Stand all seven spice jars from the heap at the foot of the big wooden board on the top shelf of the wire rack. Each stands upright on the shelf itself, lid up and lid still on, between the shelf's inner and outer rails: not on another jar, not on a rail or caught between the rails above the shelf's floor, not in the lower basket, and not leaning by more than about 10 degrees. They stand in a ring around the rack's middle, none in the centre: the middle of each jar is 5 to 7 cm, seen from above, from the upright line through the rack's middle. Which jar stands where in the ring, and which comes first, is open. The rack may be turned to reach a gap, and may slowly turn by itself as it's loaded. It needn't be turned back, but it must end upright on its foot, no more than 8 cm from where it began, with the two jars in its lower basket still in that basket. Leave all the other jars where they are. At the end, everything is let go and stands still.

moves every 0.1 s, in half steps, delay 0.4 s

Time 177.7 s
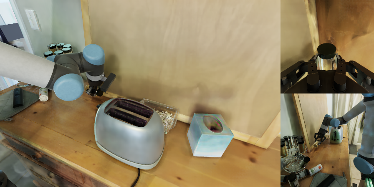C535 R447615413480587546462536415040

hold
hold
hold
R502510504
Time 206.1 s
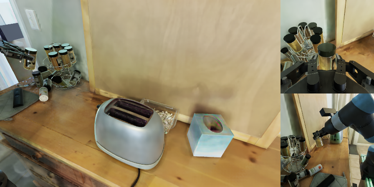C535 R378567409557557559569506427040

hold
hold
hold
hold
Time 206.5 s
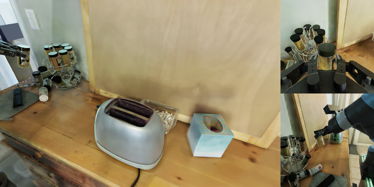C535 R376565408558555560570505429040

R502504513503500496490
R501504524505500493490
R501504535507500492490
R500506542510500488490
R500506545510500488490
R500506547512500488490
R500506547512500488490
R499506547513500489490
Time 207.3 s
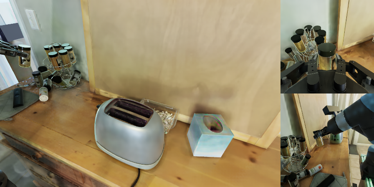C535 R376566410559552561570504429040

R499506547513500489490
R499504549513500489490
R499502549512500488490
R499502549512500488490
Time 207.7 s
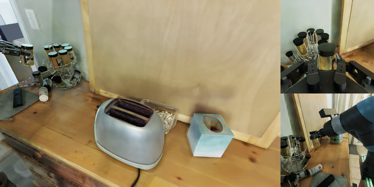C535 R376566416562547564570504429040

R500502551512500488490
R500502551512500488490
R500502551513500489490
R500502551513498489490
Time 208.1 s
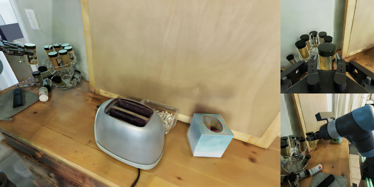C535 R376567420563541565571504429040

R499502549513498489490
R499502549513498489490
R499500538511500490490
R500500536509500491490
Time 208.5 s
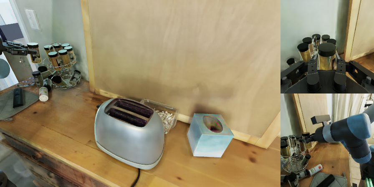C535 R376568426565535567571503429040

R499500534509500491490
R501500533509500491490
R500500531508500494490
R500500531508500494490
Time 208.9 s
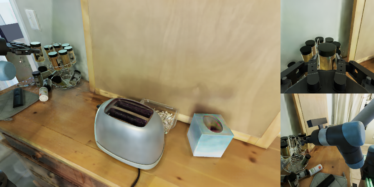C535 R376568432566529569571504430040

R499500530508500494490
R498500528508500494490
R499502525506500495490
R500502522506500495490
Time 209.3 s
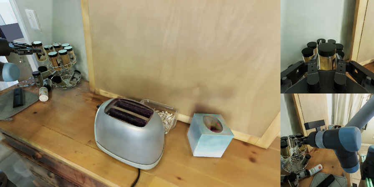C535 R376569435567525570571503430040

R500502522506500495490
R501502520505500496490
R500500518505500496490
R499500516
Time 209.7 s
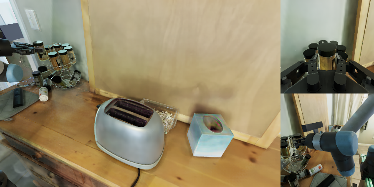C535 R375569438568521570572503430040

R500500513
R499502512
R500504509
R500504509
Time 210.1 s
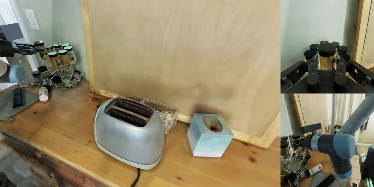C535 R376570440568518571572503430040

R499506507
R501506506
R501506506
R501506506
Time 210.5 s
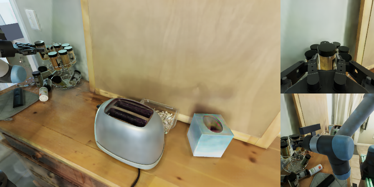C535 R375570441568518571572503430040

R501506506
R501506506
R501506506
R500506504
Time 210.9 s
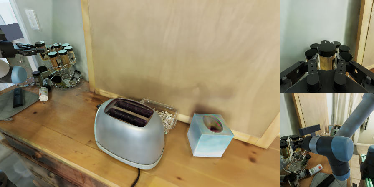C535 R375571441568518571572503430040

R500506504
R500504504
R502502504
hold
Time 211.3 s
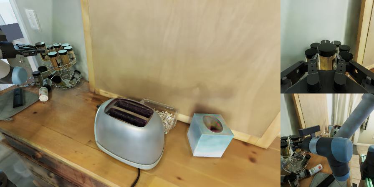C535 R375572441568518571572503430040

hold
hold
R500502504
R500506504
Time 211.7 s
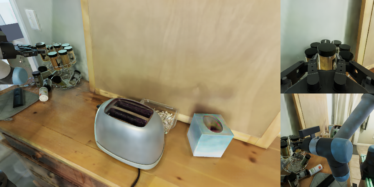C535 R375572442568517571572503430040

R500510504
R500512504
R500512504
R499512503
R499514503
R499516503
R501516502
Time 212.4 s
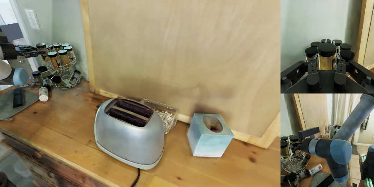C535 R375573442568517571572503430040

R501518502
R501516502
R500516500
R500516500
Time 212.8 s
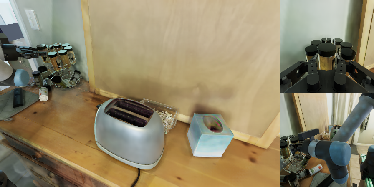C535 R375575443568517571572503430040

R500514500
R502514499
R502514499
R501512497
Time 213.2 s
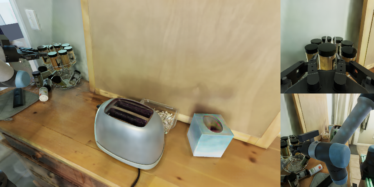C535 R375577443568517571572504430040

R501510497
R501510497
R501510497
R502510499
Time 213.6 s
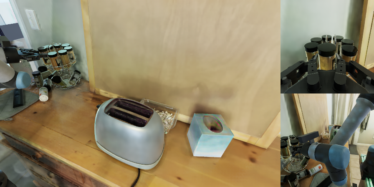C535 R375578443568517571572504430040

R502510499
R502512499
R501510497
R499510498
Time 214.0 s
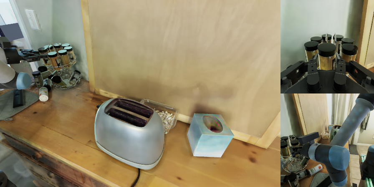C535 R375579443568517571572504430040

R501510497
R500510500
R501510497
R501508497
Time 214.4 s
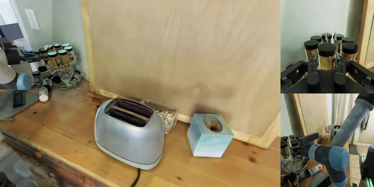C535 R375580444568517571572504430040

R501506497
R501504497
hold
hold
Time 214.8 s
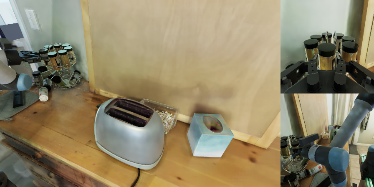C535 R375581444568517571572504430040

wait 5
R500498500502500499514
R500498500502500499511
R500498500502500499511
R498500501502500499511
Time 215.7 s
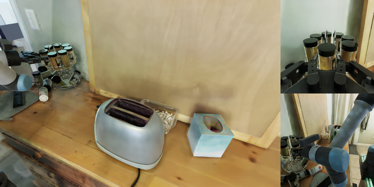C535 R376582443568517571572503430040

R498500501500500500509
hold
hold
hold
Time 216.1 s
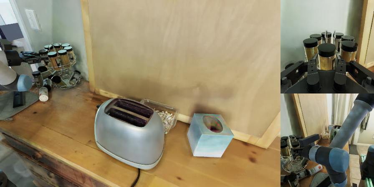C535 R376581443568517571572503430052

hold
hold
hold
hold
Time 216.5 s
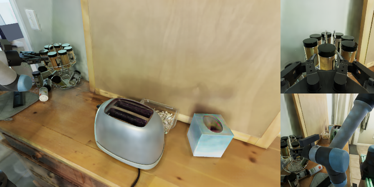C535 R376582443568517571572503430051

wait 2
R494496492
R486494485
R480494477
R475494472
R472494469
R471494467
